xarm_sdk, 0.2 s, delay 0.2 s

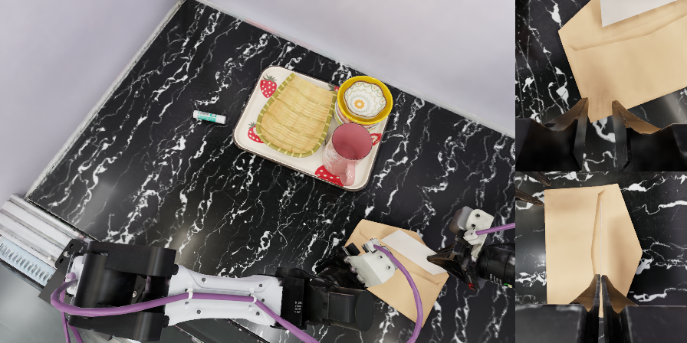R 349 -280 103, 0 73 -68, 98 -12 -12, 1. L 269 -152 50, 73 -37 -57, -46 -89 -1, 26. Camera 148 1 766, 28 15 -95, 47 -88 0
right.set_servo_cartesian([349.3, -280.2, 103.4, -169.6, -46.2, 75.5])
right.set_gripper_position(12)
left.set_servo_cartesian([268.5, -151.9, 49.6, -179.4, -55.0, -27.7])
left.set_gripper_position(253)

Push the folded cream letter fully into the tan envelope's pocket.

right.set_servo_cartesian([346.1, -276.3, 106.7, -168.2, -47.5, 74.0])
right.set_gripper_position(0)
left.set_gripper_position(246)
